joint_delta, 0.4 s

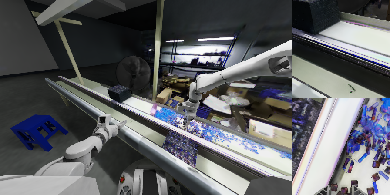R joints 50 -44 -147 -100 53 -37 42, 356 -297 169, 1 -1 -100, 98 -17 1, 22. L joints 110 0 -2 -162 -1 60 -1, 311 239 256, 89 0 -46, 0 -100 0, 118. Base. Camera -116 26 709, 86 0 -51, 0 -100 0

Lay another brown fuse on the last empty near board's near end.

R482513504535487529516502 L500500500500500500500501 B500500500
